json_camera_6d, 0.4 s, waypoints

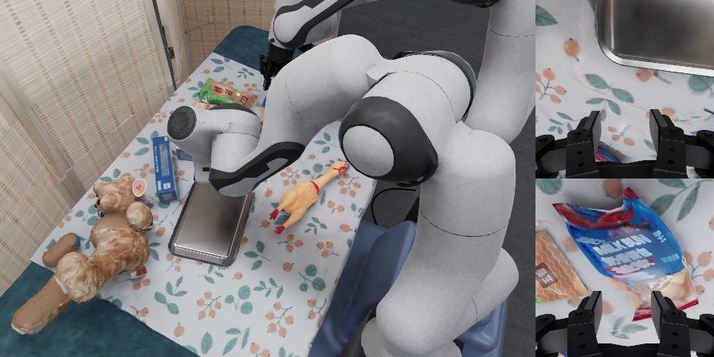R 14 -275 1240, -19 70 69, 67 61 -43, 40. L -86 -38 1086, 25 21 95, -97 0 25, 40. Camera 981, 1 -58 -81
{"right": {"position": [0.014, -0.275, 1.240], "rotation": [0.721, -0.374, 0.583, 0.666, 0.608, -0.433], "gripper": 0.040}, "left": {"position": [-0.086, -0.038, 1.086], "rotation": [-0.054, 0.978, -0.202, -0.968, -0.002, 0.252], "gripper": 0.040}}

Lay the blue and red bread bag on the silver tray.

{"right": {"position": [0.045, -0.321, 1.270], "rotation": [0.612, -0.495, 0.616, 0.749, 0.613, -0.251], "gripper": 0.040}, "left": {"position": [-0.062, -0.094, 1.123], "rotation": [-0.332, 0.919, -0.214, -0.925, -0.274, 0.262], "gripper": 0.040}}
